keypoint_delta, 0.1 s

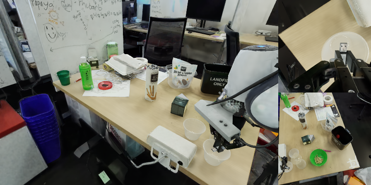R 286 442 361, 1 100 -1, -33 1 94, 16. Camera 527, 1 53 85, 100 -2 0

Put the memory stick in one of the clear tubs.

R494520508495500515505499486
